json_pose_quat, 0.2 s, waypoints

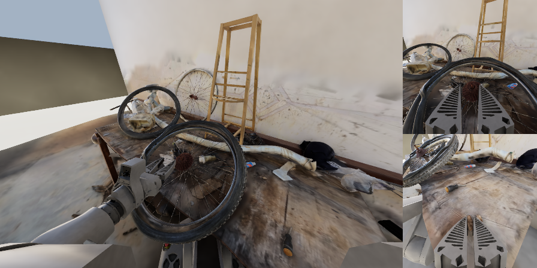R -119 -412 38, 71 18 -67, 21 -98 -4, 16. L 251 175 222, 93 -26 -26, -27 -96 1, 50. Base. Camera -117 26 578, 86 0 -50, 0 -100 0
{"right": {"position": [-0.119, -0.412, 0.038], "rotation": [0.062, -0.911, -0.090, -0.398], "gripper": 0.016}, "left": {"position": [0.251, 0.175, 0.222], "rotation": [0.085, 0.786, -0.106, 0.603], "gripper": 0.050}, "base": [0.000, 0.000, 0.000]}

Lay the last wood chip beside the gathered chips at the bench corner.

{"right": {"position": [-0.119, -0.411, 0.035], "gripper": 0.013}, "left": {"position": [0.250, 0.175, 0.221], "rotation": [0.085, 0.787, -0.105, 0.602]}, "base": [0.000, 0.000, 0.001]}
